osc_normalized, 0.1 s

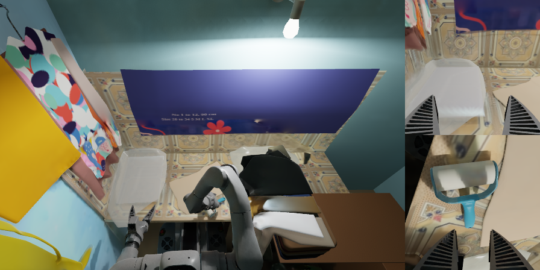R 444 -192 93, 44 -39 -81, 84 49 22, 55. L 364 261 213, 94 0 -35, 0 -100 -1, 119. Camera -126 -68 1320, 69 -3 -72, -5 -100 0

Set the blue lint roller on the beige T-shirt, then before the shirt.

[0.001, 0.003, -0.008, 0.000, 0.000, 0.000, 0.06, 0.000, 0.000, 0.000, 0.000, 0.000, 0.000, -0.98]
